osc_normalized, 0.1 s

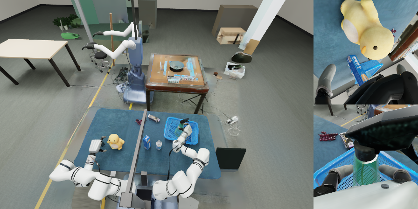R 541 -313 205, 72 49 -49, 56 -83 -1, 47, tips 0 92 127, -13 128 154, -14 80 84, -31 80 76, -48 86 70. L 334 377 220, 47 -58 -66, 86 15 49, 101, tips 20 63 143, 30 158 144, 27 79 93, 41 82 81, 57 89 63. Camera -101 -62 1304, 64 0 -77, 2 -100 2

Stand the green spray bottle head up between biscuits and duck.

[-0.002, 0.001, 0.033, 0.000, 0.000, 0.000, 1.00, 0.000, 0.000, 0.000, 0.000, 0.000, 0.000, 0.000, 0.000, 0.000, 0.000, 0.000, 0.000, 0.000, 0.000, 0.000, 0.000, 0.000, 0.000, 0.000, 0.000, 0.000, -1.00, 0.000, 0.000, 0.000, 0.000, 0.000, 0.000, 0.000, 0.000, 0.000, 0.000, 0.000, 0.000, 0.000, 0.000, 0.000]
